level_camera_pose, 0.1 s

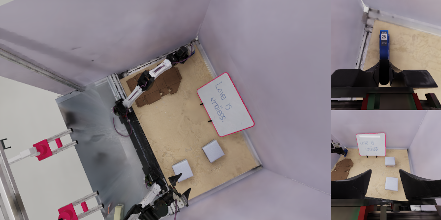R 109 1036 -303, 83 21 51, 51 6 -86, 89. L 161 1457 564, 54 71 46, 64 1 -76, 26. Camera 1490, 0 100 9, 100 0 0
R527759174583521551551506414089 L540864391554571546564501424026

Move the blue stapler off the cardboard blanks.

L541865391555571545564500423039
